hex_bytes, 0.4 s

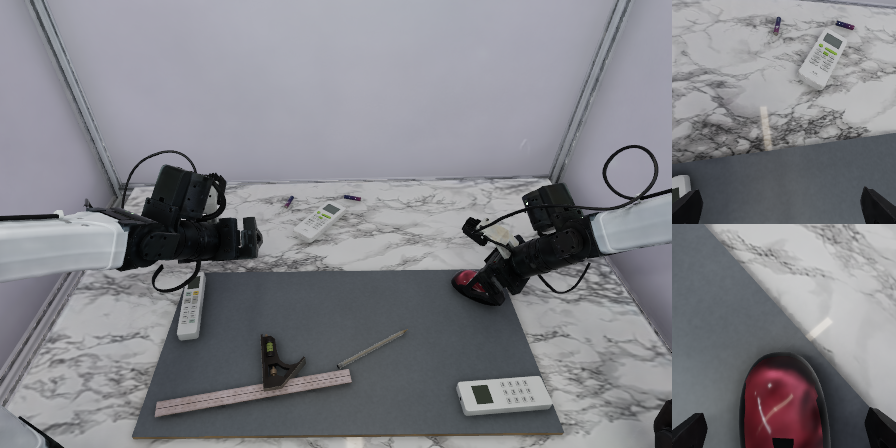R 268 607 553, -49 78 38, 64 3 77, 95. L -190 513 555, 26 67 70, 96 -22 -14, 94. Camera 656, -1 65 76, 100 1 0

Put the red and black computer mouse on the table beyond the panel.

7B57FA8558067F17F7000800800800800800800000
